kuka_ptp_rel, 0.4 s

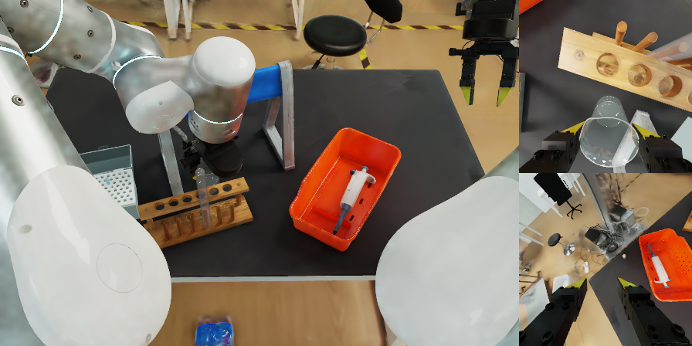R joints -139 67 -18 78 -39 -17 -54, 655 -413 323, -61 1 -79, 53 74 -41, 46. L joints 135 45 11 107 87 47 -12, 706 116 79, 21 16 -97, -60 80 0, 61. Camera 58 23 856, 63 -3 -78, -3 -100 2

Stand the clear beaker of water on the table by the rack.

R: GRIP(46.4)
L: PTP_REL {A1 -0.10, A2 -0.68, A3 0.43, A4 -0.43, A5 0.30, A6 0.38, A7 -0.35}
L: GRIP(20.4)
